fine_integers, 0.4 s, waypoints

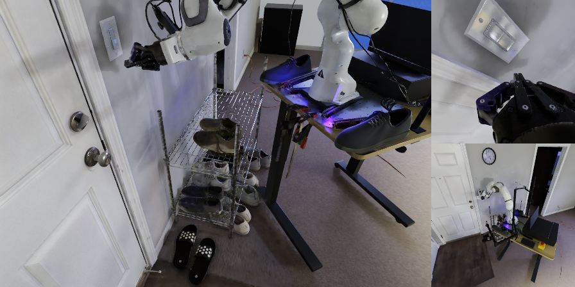R 798 -93 269, 81 -49 -33, -54 -38 -75, 4. Camera 827 752 570, -29 -73 -62, -93 37 0
79773,-9348,26928,-17857,16044,-16724,361

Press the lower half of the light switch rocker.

78560,-13102,30340,-17560,16163,-16454,0
